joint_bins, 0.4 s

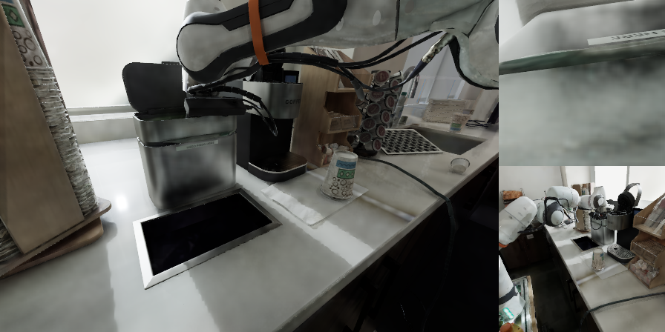R joints 17 58 9 -46 -12 114 30, 788 292 102, 20 2 -98, 10 99 4, 49. Camera 265 487 313, 74 -53 -42, -57 -82 3

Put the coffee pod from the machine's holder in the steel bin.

128 129 128 129 129 127 128 101
